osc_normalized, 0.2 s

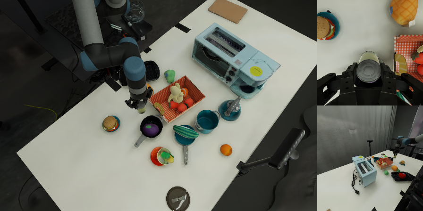R 604 -241 205, 0 0 -100, 23 97 0, 39. Camera 963 -518 1066, -30 34 -89, 75 67 0

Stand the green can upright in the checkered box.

[0.013, 0.035, -0.001, -0.001, -0.002, 0.120, 1.00]
